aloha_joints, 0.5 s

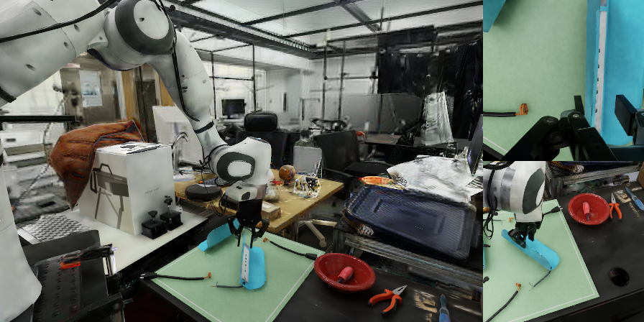R joints 18 52 -11 -104 25 148 116, 580 84 95, -11 8 -99, 78 -61 -14, 38. Camera 146 -540 552, 55 80 -23, 82 -57 -2
[0.322, 0.910, -0.194, -1.817, 0.442, 2.575, 2.017, 0.43]

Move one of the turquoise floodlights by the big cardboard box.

[0.314, 0.942, -0.172, -1.816, 0.456, 2.610, 2.002, 0.43]
